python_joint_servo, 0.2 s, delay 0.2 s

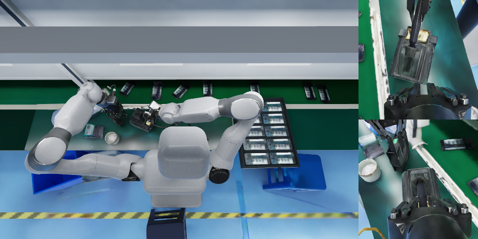R joints -102 -75 91 121 148 -22 16, 323 175 179, 21 54 -81, 89 -45 -7, 20. L joints 66 46 -23 -107 -59 -10 68, 337 318 170, -6 -30 -95, -98 18 1, 12. Camera -36 -21 1188, 32 0 -95, -1 -100 0
right.servo_j([-1.773, -1.305, 1.592, 2.119, 2.580, -0.379, 0.278])
right.gripper.move(0.020)
left.servo_j([1.159, 0.799, -0.402, -1.874, -1.026, -0.172, 1.192])
left.gripper.move(0.012)

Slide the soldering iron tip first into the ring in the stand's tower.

right.servo_j([-1.776, -1.311, 1.595, 2.115, 2.584, -0.376, 0.280])
right.gripper.move(0.000)
left.gripper.move(0.011)
